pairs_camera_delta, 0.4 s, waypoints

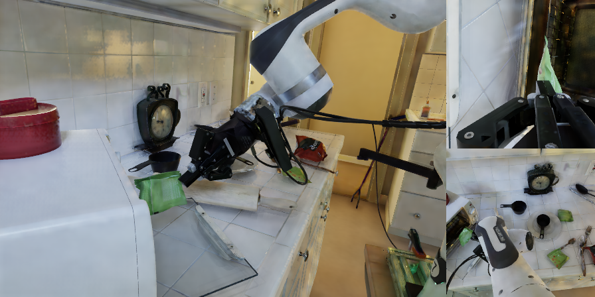R -68 58 557, -71 63 -32, -38 -73 -57, 3. Camera 360, 6 -95 -31

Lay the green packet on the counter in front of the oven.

position x=+105 y=+4 z=+14 rotation rx=+6.3 ry=+7.0 rz=-8.2 grip=-3
